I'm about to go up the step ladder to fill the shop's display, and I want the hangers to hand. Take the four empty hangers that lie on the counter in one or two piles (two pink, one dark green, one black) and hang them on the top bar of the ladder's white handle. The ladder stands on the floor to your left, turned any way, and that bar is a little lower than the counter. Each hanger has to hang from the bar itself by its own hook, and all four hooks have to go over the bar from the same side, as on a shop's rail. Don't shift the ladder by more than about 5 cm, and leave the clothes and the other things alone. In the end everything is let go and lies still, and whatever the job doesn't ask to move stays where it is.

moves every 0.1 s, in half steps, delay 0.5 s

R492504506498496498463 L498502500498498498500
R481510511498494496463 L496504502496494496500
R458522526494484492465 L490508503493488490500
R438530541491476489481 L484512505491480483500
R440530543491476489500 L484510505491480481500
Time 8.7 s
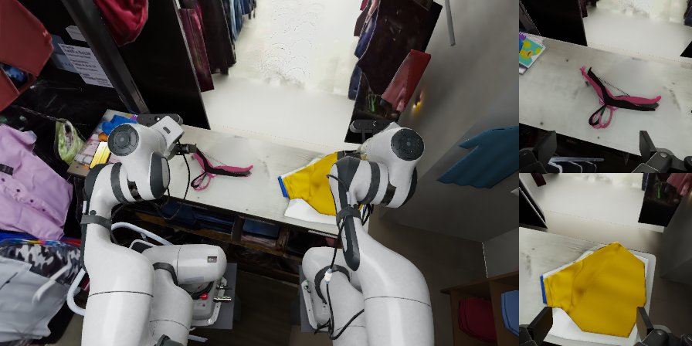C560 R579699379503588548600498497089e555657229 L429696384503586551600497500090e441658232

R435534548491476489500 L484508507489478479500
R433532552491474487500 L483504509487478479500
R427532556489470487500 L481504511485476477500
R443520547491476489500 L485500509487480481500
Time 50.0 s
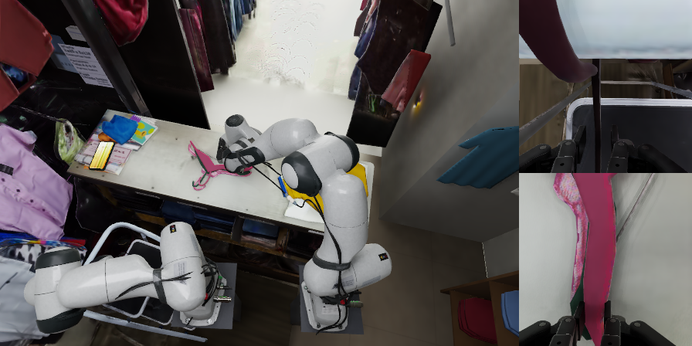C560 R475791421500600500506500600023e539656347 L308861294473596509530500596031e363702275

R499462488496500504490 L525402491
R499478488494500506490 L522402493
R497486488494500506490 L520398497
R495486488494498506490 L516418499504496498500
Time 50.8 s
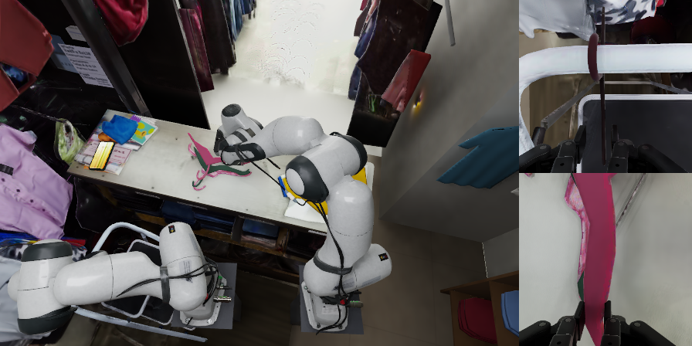C560 R476776422502600502507498600023e541650341 L311839293472596507531502595031e368682275

R500492498 L508436498
L506448498
L506460500
L504468500
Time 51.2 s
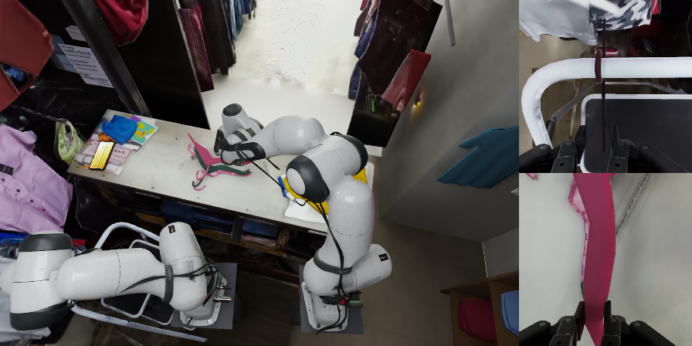C560 R475775421501600501507499600023e541649341 L312827293472596508530501595031e373670278

L502474500
L500476500
L498474500
L498474500
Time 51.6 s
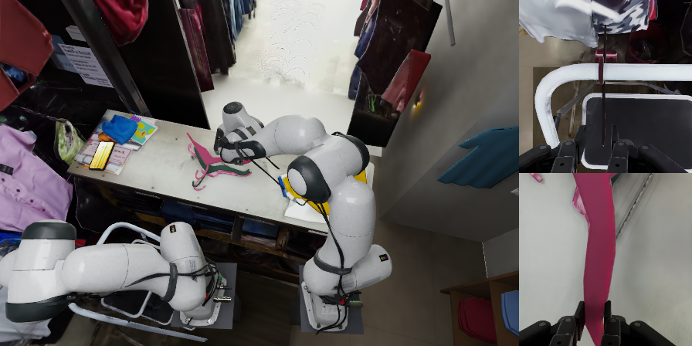C560 R475774420500600500506500600023e542649340 L313818292472596508529500596031e378661281

L498478500
L498484500
L498488500
L496492500
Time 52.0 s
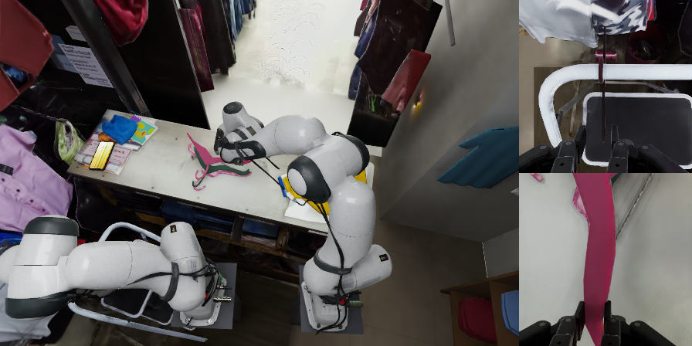C560 R475774420500600500506500600023e542649340 L314815292473596508529500596031e381658282

L496494500
L496494500
L494494502
L494494502
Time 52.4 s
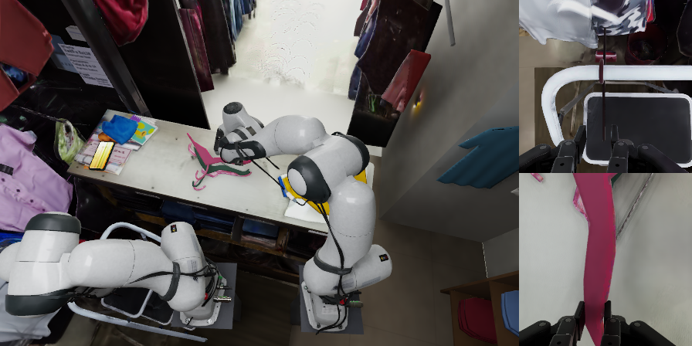C560 R475774420500600500506500600023e542649340 L314813292473596508529500596031e382656283

L494496502
hold
hold
hold
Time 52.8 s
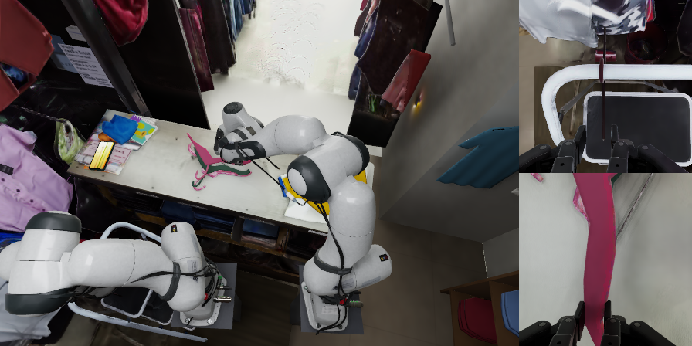C560 R475774420500600500506500600023e542649340 L314813292473596508529500596031e382656284

L498504498
hold
hold
hold
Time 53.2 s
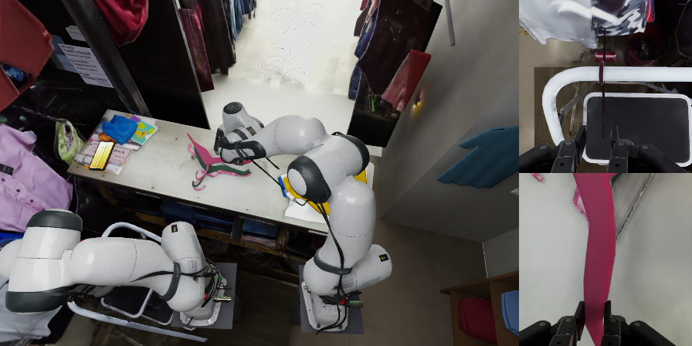C560 R475774420500600499506501600023e542649340 L314812292473596508529500596031e383655284

R498498504
R498498504
R498498504
R496494502502504502490 L499498510500502498540
R494490500502508502490 L501492520500504496540
R492480492500516506490 L505478546500510492540
R491472485500526508490 L508462571501514490539
R493468486500526506490 L506456570501512490527
R495460480502528506490 L510446577501512490514
R495456476502530508490 L514444577501514488500
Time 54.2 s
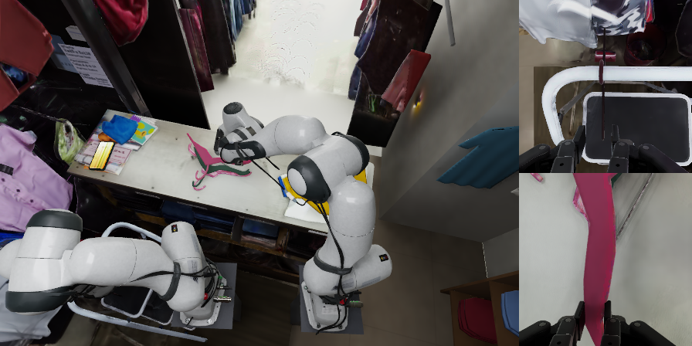C560 R475774420500600499506501600023e542649340 L314812292473596509529500596032e383655285

R496454470501532510490 L520446577501516486500
R500462468500526508490 L517458555501512490500
R502464466500526508490 L521458555501512490500
R502466464499528510490 L525460559501514488500
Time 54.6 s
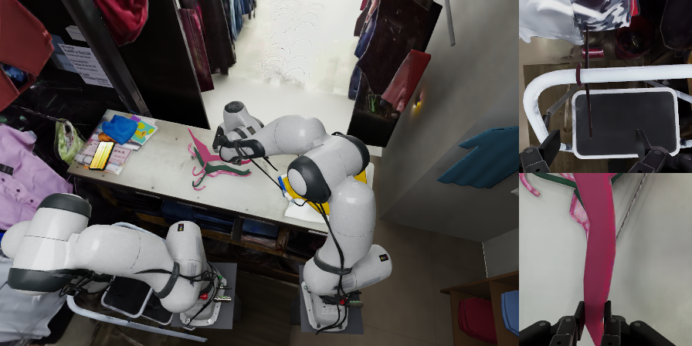C560 R473773420496600499515502599023e542648340 L315810302480597511535496594084e385652295

R502464464499530512490 L528458568501518486500
R506470468500524508490 L521462553501514490500
R508470468497526510490 L521460557501514490500
R506470466497528512490 L525460559501516490500
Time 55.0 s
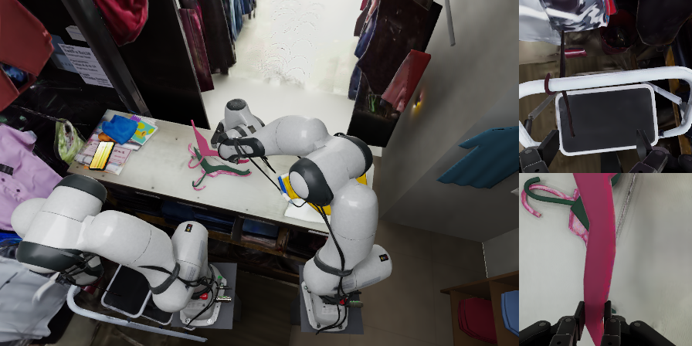C560 R470769419491600499526503596023e542646337 L316803313486598514540493591085e391647303

R504470466497530514490 L530456568501518488500
R508474468497524510490 L523464553499514490500
R510474469497524510490 L525462553499514490500
R506472468497526512490 L529462556501514490500
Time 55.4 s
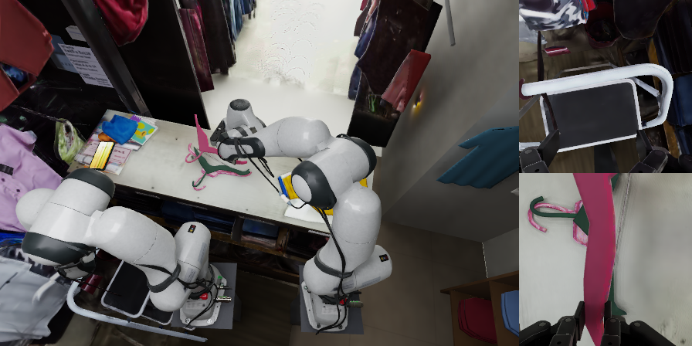C560 R468765417485599499538506592023e544644334 L319798324494598517546488588085e396644307

R504472468495530514490 L532458564501516488500
R508476470497524510490 L527466552500514492500
R510476469495524512490 L529464556500514492500
R508478468495524514490 L535464560500516492500
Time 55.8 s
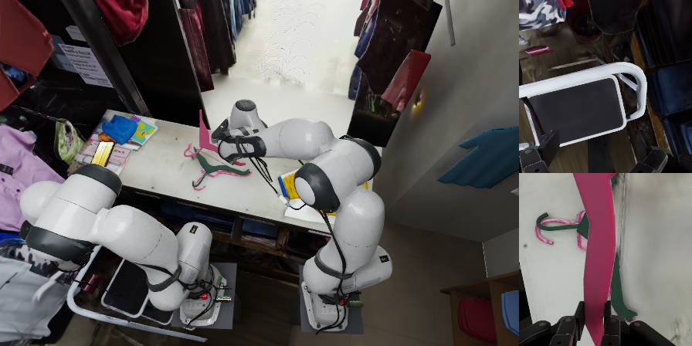C560 R467763415478598499548511587023e545642332 L323793335501598518552484584085e400642308

R506478468495526516490 L540460568503518490500
R510480472497520512490 L531466554500514492500
R510480470495518512490 L535464554500514492500
R510480470495518514490 L539464554502516492500
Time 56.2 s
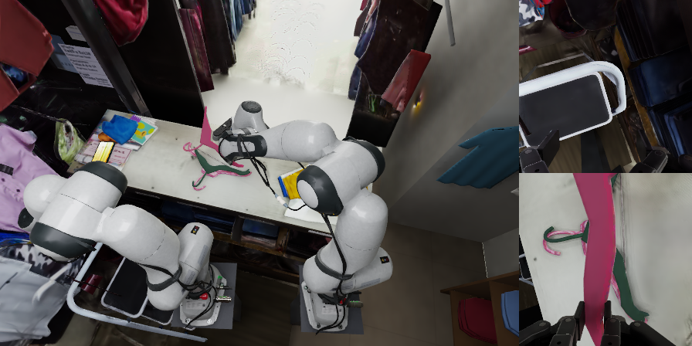C560 R465761413471596500556518581023e546640329 L328788344508598520556479580085e403640309

R508480470495520518490 L547462563502518492500
R511484475497514514490 L535468550502514494500
R512486473497514514490 L539466550502514494500
R510486472495516514490 L545466553502514494500
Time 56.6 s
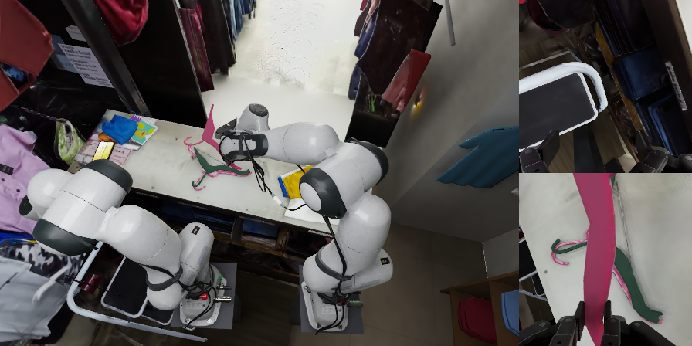C560 R464760411463593500564526572023e547639327 L333783354515596522560474575085e406639310

R508484470493518518490 L553462561504516492500
R509484474495512512490 L541468550504512494500
R511486475495512514490 L545466553506512494500
R507486474495514516490 L551464557506512492500
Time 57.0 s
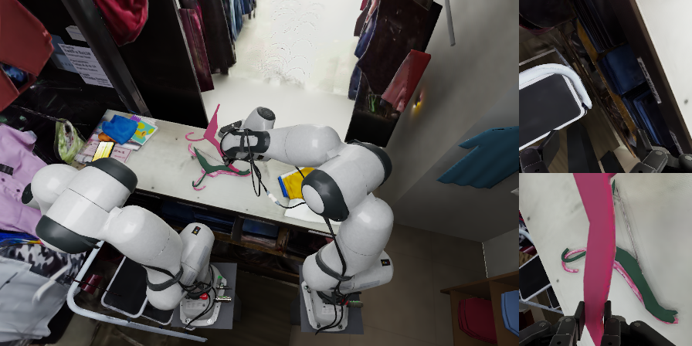C560 R463758409454589501568535565023e548638325 L339779363521595523565469570085e409638310

R506486472493516518490 L559462563509512490500
R509488474495512512490 L547468553508510492500
R509488474495512514490 L551468553508512494500
R507488474493512516490 L555466553508512494500
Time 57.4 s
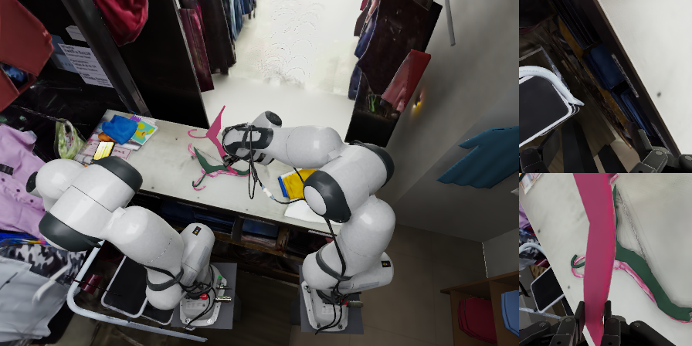C560 R462758407446584501569544557023e549637325 L346774371526594522569465564085e411637311

R508488472493514520490 L565462560510514493500
R510488472493510514490 L551468549510512495500
R510488472493508514490 L555468547510514495500
R506486472493506516490 L560468545510516495500
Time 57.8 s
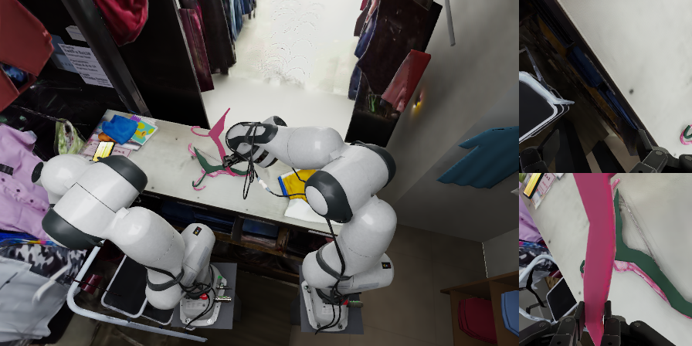C560 R461758406439579501569553550023e550637324 L353770378531592523570461560085e413636311

R504486472493508518490 L569464552512516495500
R505488474495506514490 L554470543510514497500
R507488476496504508490 L560470541512514497500
R505488478498502506490 L566468540512514495500
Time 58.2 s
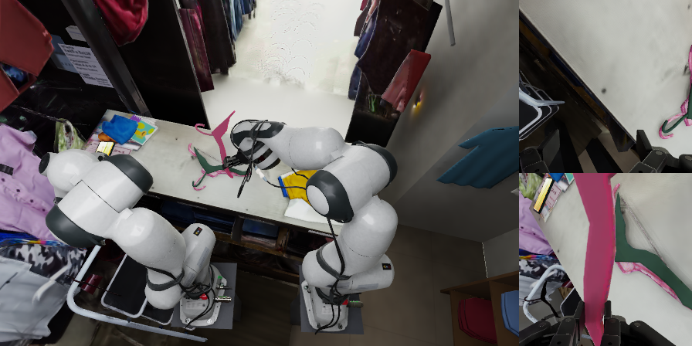C560 R460758405431572503567562542023e550637324 L363766386537590524572456554085e416635312

R503486478498500506490 L576466542514516495500
R503488480498500506490 L560474531510514497500
R505488480 L565474528510514497500
R507490482 L573474526512514497500
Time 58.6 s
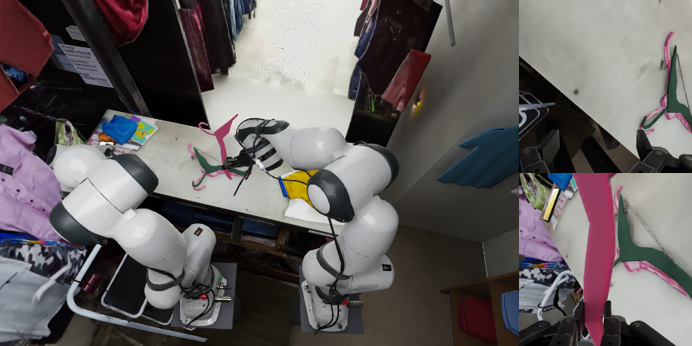C560 R460758403426567504564568536023e551637324 L372762393541588524574452548085e419634312

R507490482 L582472531514514497500
R505490482 L567478522512512499500
R507490484 L571476518510512499500
R507490488 L575476516512512499500
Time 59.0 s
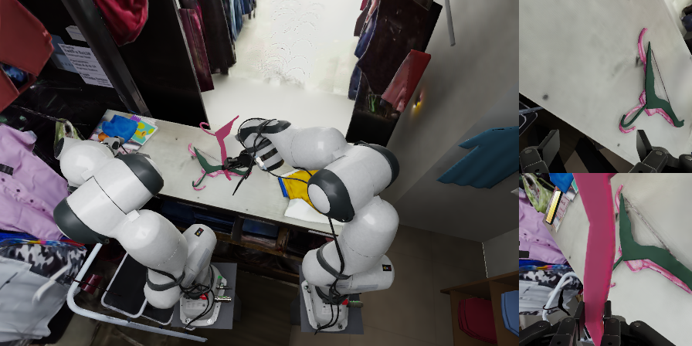C560 R459758403424565504563570534023e551637325 L381758400546585525575448540085e422634312

R506490492 L585474519512514499500
R504492496 L569480512510512501500
L574478510512512501500
L578478510512512499500
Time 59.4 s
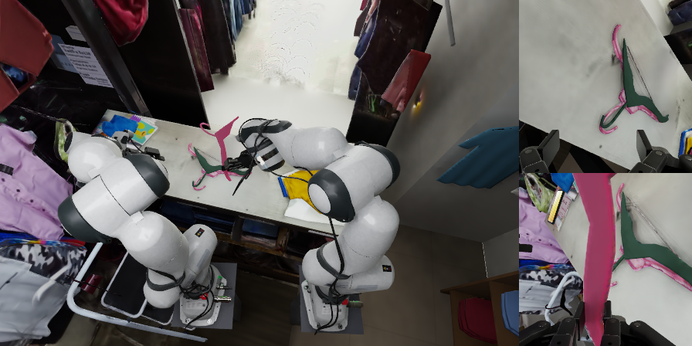C560 R459758402424564503562571533023e552637324 L391754405550582526576444533085e425633312

R498502502 L588476511514514499500
R496504502 L570482506512512501500
R496504502 L572482502512512501500
R496504502 L576480500512512501500
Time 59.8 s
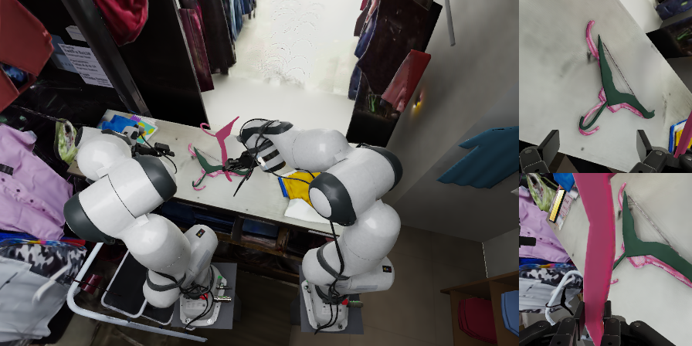C560 R460756400424564504562571534023e552636322 L402751409553580526576441526085e429632311

R496504502 L586478503514512501500
R496504502 L568482500512510501500
R496504502 L572484496512510503500e534494466
R496504502 L574484494514510503500e534494462
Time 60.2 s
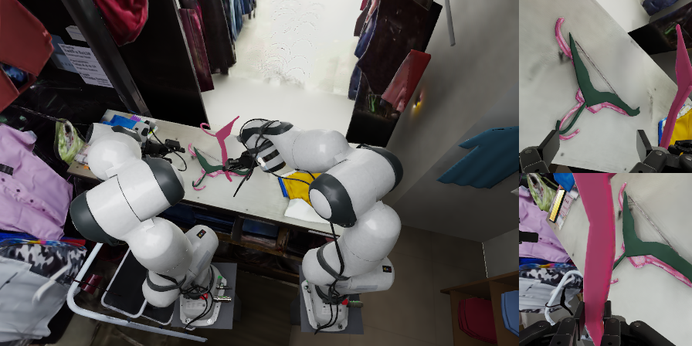C560 R461756400424565504562571535023e552636321 L414748412557578527576438518085e434631310

R496504502 L586482495514512501500
R496504502 L564488496514508503500
R498504502 L562494495514506505500
R498504504 L564498498514506505500
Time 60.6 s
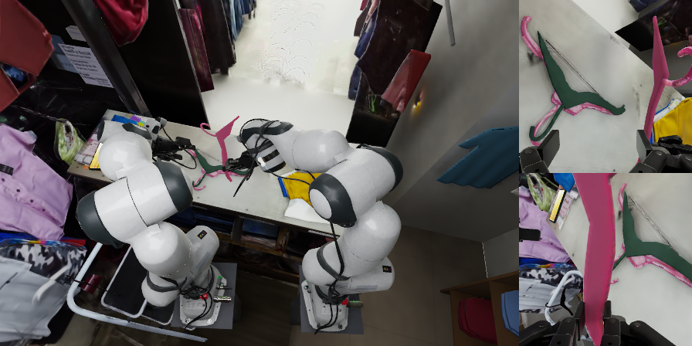C560 R460756400424565504562571535023e552636321 L425745414559576527576436512085e438630308

R498502504 L562502497514506505500
R498500504 L564516502512504505500
R498498506 L562528507510504507500
R498498506 L551542511508502506500
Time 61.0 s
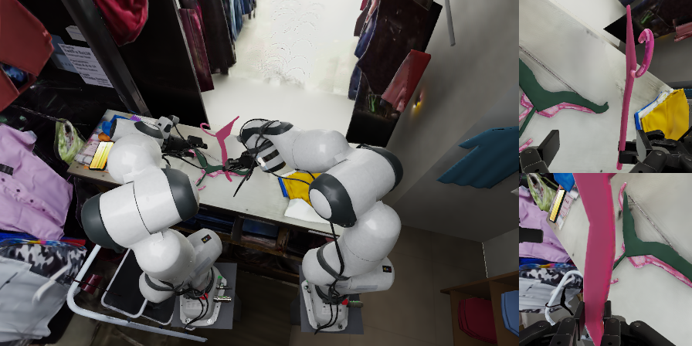C560 R460756400424565504562571534023e552636321 L439742414563573526575434503085e442630304

R498498506 L541548512506500506500
L523542511506498504500
L517544513
L513544515
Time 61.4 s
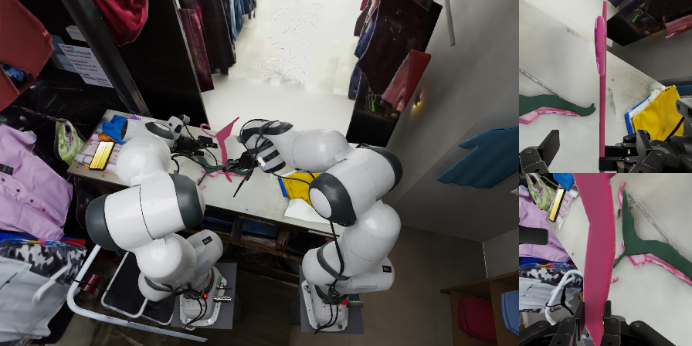C560 R460757400424565503562571534023e552636322 L449741415565571527574433498085e444629302

L513542517
L509536513
L507532512
L505528514
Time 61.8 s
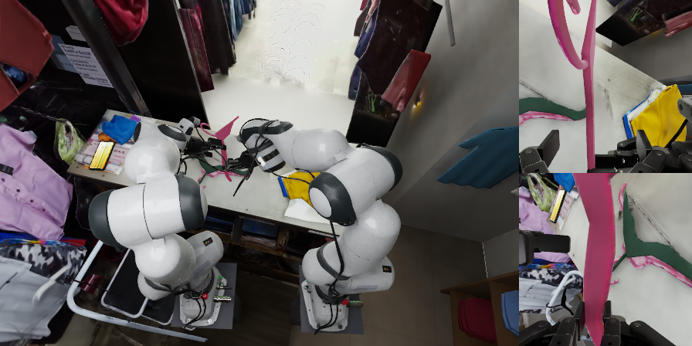C560 R460756401423564504561571534023e552636322 L457745416564572528575434496085e445630303

L507528514
L509528517
L505526514
L505524514
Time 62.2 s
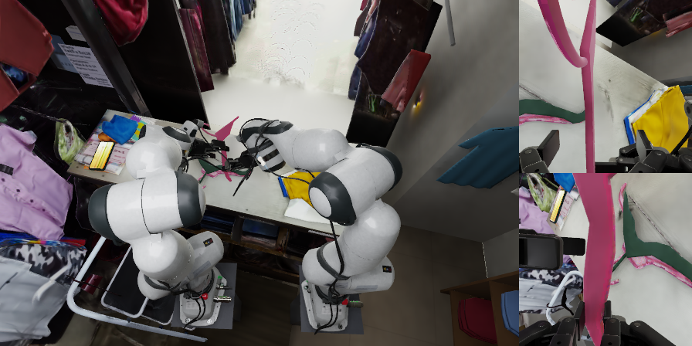C560 R460756401423564503561571534023e552636322 L459749416564571528575434496085e444630306

L503522514
L501520514
L499516514
L497514514
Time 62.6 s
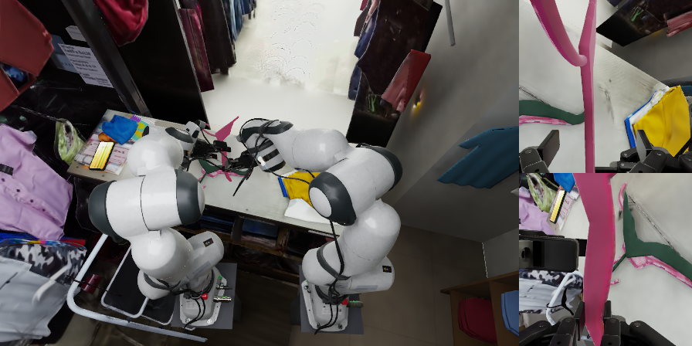C560 R460756401423564504561571534023e552636322 L461751417564572528575434496085e443630307

L497514514
L497514514
L499512512
L500508508
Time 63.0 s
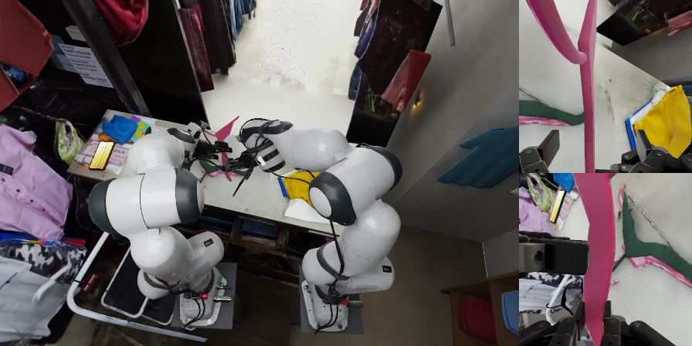C560 R460756401423564504561571534023e552636322 L462752417564572528575434496085e443630308

L500504506
hold
hold
hold
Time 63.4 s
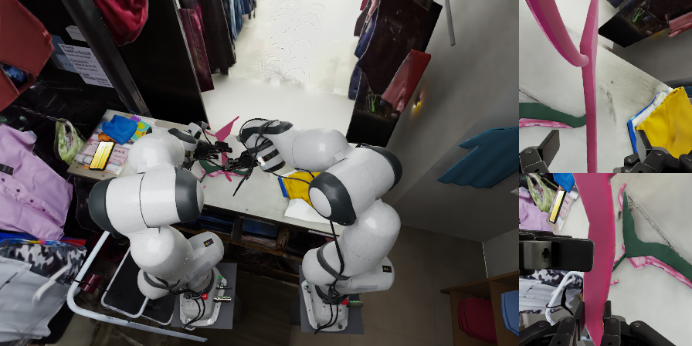C560 R460756401424564504561571534023e552636322 L461753418563572529576435496085e443630309

hold
hold
hold
hold
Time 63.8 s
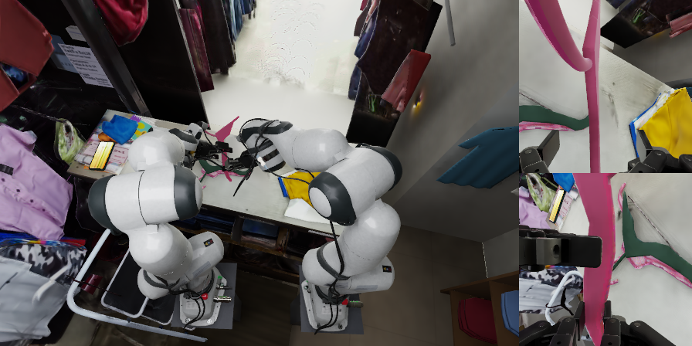C560 R460756401424564504562571534023e552636322 L461754419563572529576435496085e442631311

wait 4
L500500500
L500500500500500500460
L500500500500500500460
L500500500500500500460
L500500500500500500460
L500500500500500500460
L500500500500500500460
L500500500500500500475
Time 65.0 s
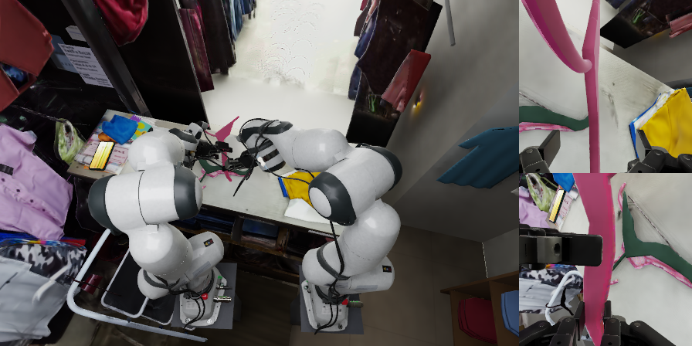C560 R460756401424564504562571534023e552636322 L461754419563572529576435496075e442631311

L504498498500500500490
L504498498500502498491
L504498498500502498491
L504498498500502498491
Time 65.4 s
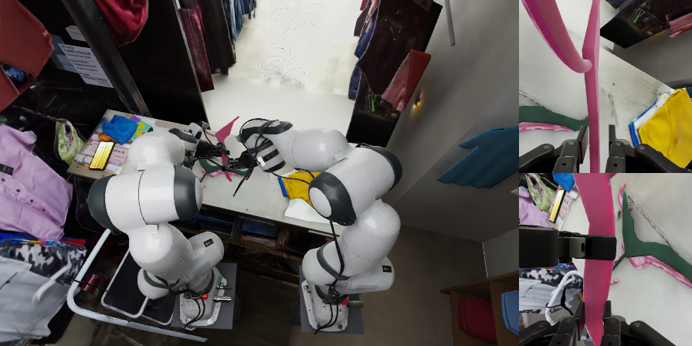C560 R460756401424564504562571534024e552636322 L461754419563572529576435496019e442631311

L504498498
L504498498
L504498498
L504498498
R500500498500500500515 L504498498
R500500498500500500515 L504498498
R500500498500500500515 L504498498
R500500498500500500508
L492502506
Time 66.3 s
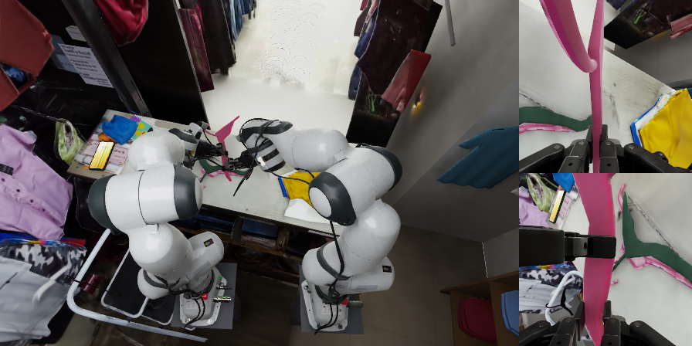C560 R460756401424564504562571534023e552636322 L461755419562572530576436496009e442631311

L490502505
L490502505
L490502503
L490502503
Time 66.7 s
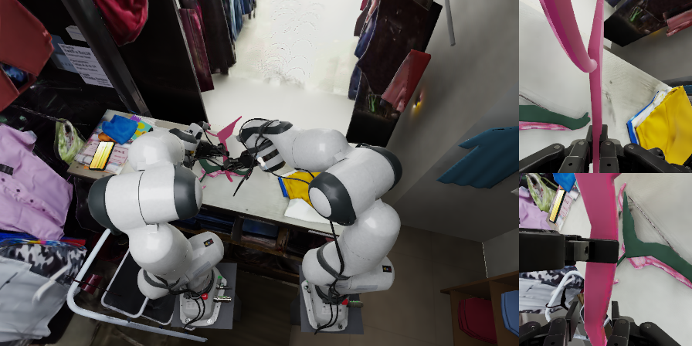C560 R460756401424564504562571534038e552636322 L462754419564571528575434494009e442631311

L492502504
L494502502
R508494498 L496502500
R514488499
R526474501500500498500 L488498497496498502491
R538460502502498496500 L476494497496496502491
R534454508503496488500 L450484491490494501491
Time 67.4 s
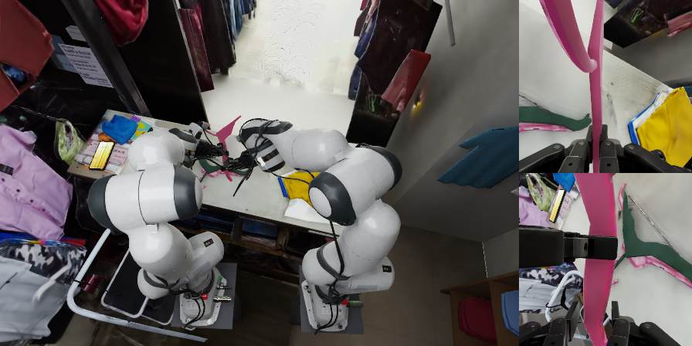C560 R460756401424564503562571534038e552636322 L462754419564571529576435495009e442631311

R527454514505494482500 L429474486486492501491
R515462511505494484500 L431472482484494501491
R493472518507494482500 L425464476484494501491
R479484525509492478500 L423464472482494501491
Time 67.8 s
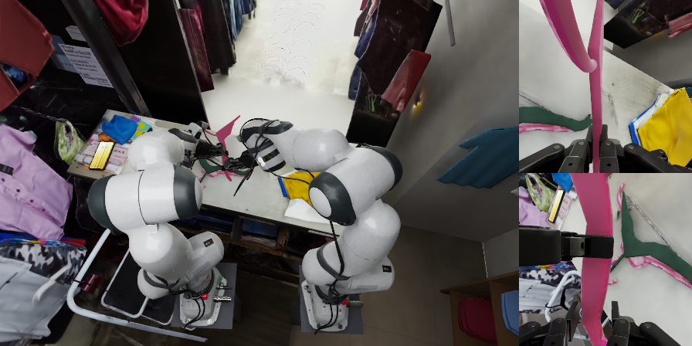C560 R461756401424565503562571534038e552636322 L461754419563572530576435495009e442631311

R464492532509490474500 L420462467480494501491
R462494532507494480500 L438468470482496501491
R452504539507492482518 L436468466482494501491
R451518547507490480518 L432470464480494501491
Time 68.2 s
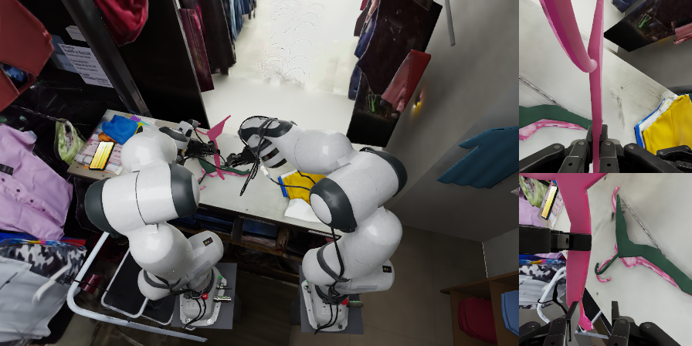C560 R465752403429571502566565536038e552634318 L451752420562573530576435501009e440631310

R445526555505490476516 L424468458480494503491
R449524549505492482500 L438472462482496503491
R445526551503492482500 L436474460482494503491
R445530553505490480500 L432474456480494503491
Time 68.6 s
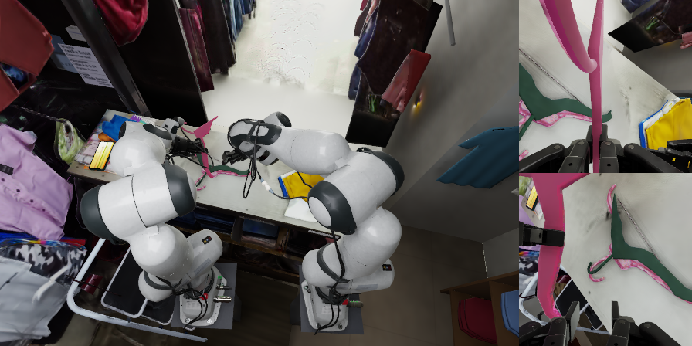C560 R462750405439579502573554542039e550635318 L439748418560574529576435509009e439630308

R441532557503488476500 L425474450478492503491
R447526545501490482500 L438476454480494501491
R445530545501490480500 L437476452480494501491
R447534549501488478500 L433478448478492503491
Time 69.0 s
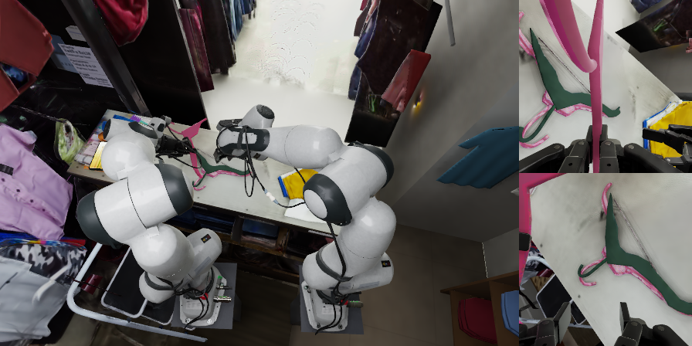C560 R457751409449586502577544547056e548637323 L429745415559576527575436515009e438630307

R445538553501486474500 L425478442478492503491
R449532545499488480500 L441482451480494503491
R447538547499488478500 L439484444480492503491
R447544551499488476500 L437486440478492503491
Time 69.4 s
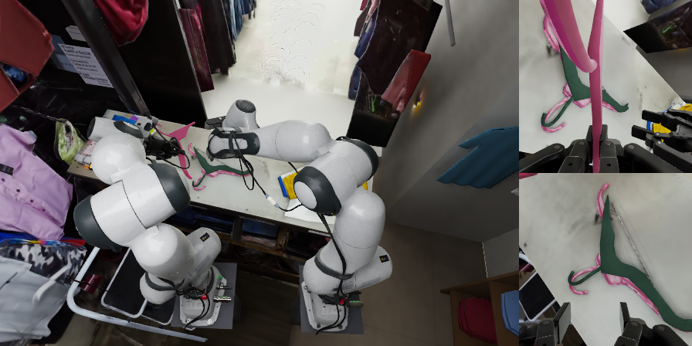C560 R450755414461592503579532552056e543642331 L417742411558578525574437523009e437630306

R445548555500488472500 L430484434476490503491
R449542549499490478500 L443486443480492503491
R449544547499490480500 L441488441478492503491
R453544547499490480500 L440490435478492503491
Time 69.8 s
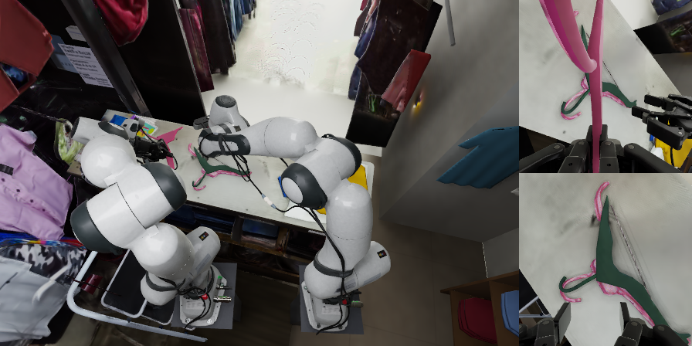C560 R444759418473596502579521557056e536649337 L407739405556580523573439531009e435630306

R455544548501490478500 L434490426476490503491
R462536542501492482500 L445492437478492503491
R468532536501494488500 L446494433478492503491
R474528533501496490500 L444498429476490503491
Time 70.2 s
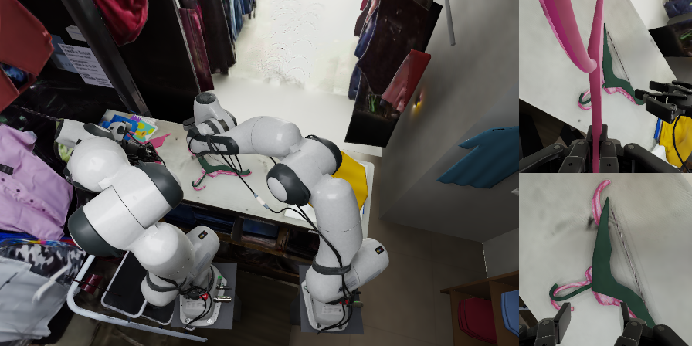C560 R437763423485599500578511562056e527658343 L397737399554581521572442539009e434630305

R482524531501496490500 L438498420474488503491
R489518525500496492500 L450498433478492501491
R491514520 L450500429478490501491
R493512516 L450504423476490503491
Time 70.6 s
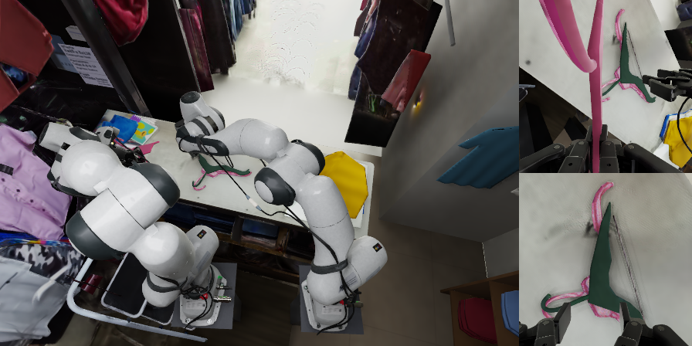C560 R432768426495600500575504566056e519669346 L387736391552583519570446546009e433630304

R497510514 L445506415474488503491
R499510512 L456504427478490501491
R501510510 L456506425478490501491
R500510508 L456508419476490503491
